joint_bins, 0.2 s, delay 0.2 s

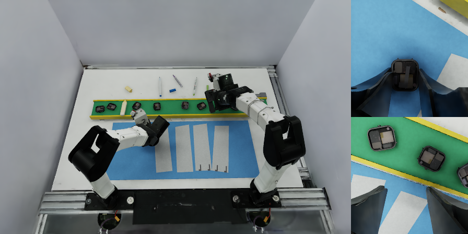R joints 18 101 76 -32 0 0, 404 -171 110, 53 17 -83, 31 -95 1, 54. L joints -40 98 47 -23 -42 -64, 298 179 21, 60 38 -71, 53 -85 -1, 36. Camera -162 26 962, 52 0 -86, -1 -100 -1

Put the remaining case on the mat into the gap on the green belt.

128 128 128 128 128 128 156 128 116 145 99 129 130 84
